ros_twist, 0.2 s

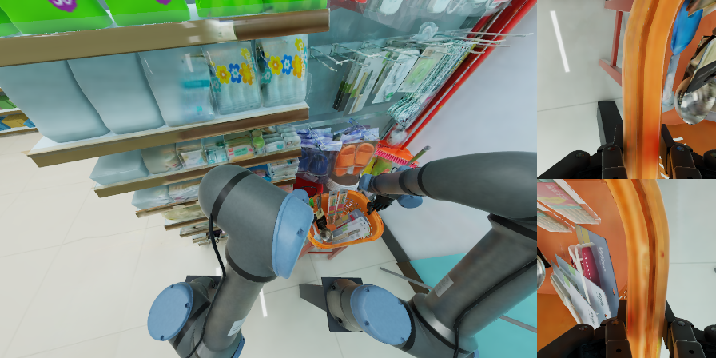R 404 -581 751, -23 6 -97, 15 -98 -10, 29. L 331 -190 729, -10 -25 -96, 15 -96 24, 30. Camera 67 11 1597, 56 2 -83, 1 -100 -1

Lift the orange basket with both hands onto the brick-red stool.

right_twist: {linear: {x: 0.000, y: -0.010, z: -0.056}, angular: {x: 0.00, y: 0.00, z: 0.00}}
right_gripper: {position: 0.000}
left_twist: {linear: {x: 0.007, y: -0.009, z: -0.054}, angular: {x: 0.00, y: 0.00, z: -0.02}}
left_gripper: {position: 0.000}
